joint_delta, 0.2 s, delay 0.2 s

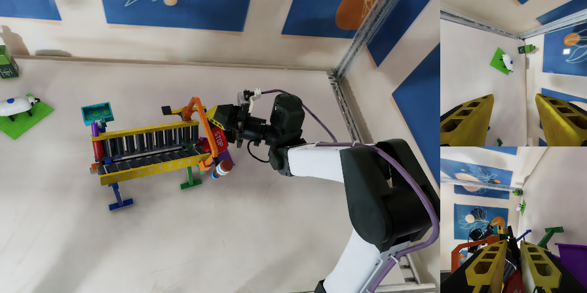R joints 12 109 52 46 -56 75, 420 -74 153, 36 92 -12, 6 -15 -99, 19. L joints 11 73 62 -29 -3 -79, 375 391 224, 74 21 -64, 66 -5 75, 61. Camera -1 -2 699, 53 -14 -84, -8 -99 12

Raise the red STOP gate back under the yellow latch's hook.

R501503499474503485498 L500500500500500500501
